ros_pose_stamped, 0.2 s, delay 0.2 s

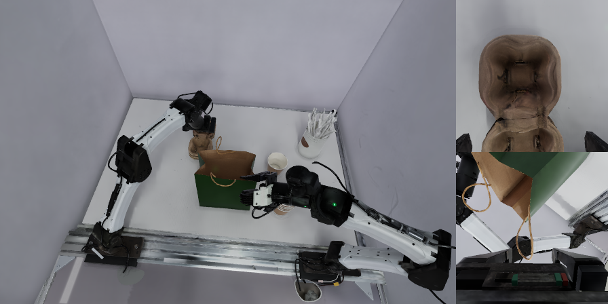R 142 -54 329, 27 88 -40, -78 -5 -63, 51. L 497 130 143, 42 -10 -90, -6 -99 8, 92. Camera -163 -13 986, 54 2 -84, 8 -100 3
right_pose: {position: {x: 0.1416, y: -0.0544, z: 0.3292}, orientation: {x: -0.710, y: 0.441, z: 0.141, w: 0.531}}
right_gripper: {position: 0.0506}
left_pose: {position: {x: 0.4969, y: 0.1304, z: 0.1430}, orientation: {x: 0.975, y: -0.020, z: 0.217, w: 0.047}}
left_gripper: {position: 0.0924}

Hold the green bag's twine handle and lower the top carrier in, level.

right_pose: {position: {x: 0.1444, y: -0.0482, z: 0.3290}, orientation: {x: -0.702, y: 0.443, z: 0.137, w: 0.541}}
right_gripper: {position: 0.0497}
left_pose: {position: {x: 0.5013, y: 0.1335, z: 0.1389}, orientation: {x: 0.974, y: -0.011, z: 0.225, w: 0.027}}
left_gripper: {position: 0.0926}
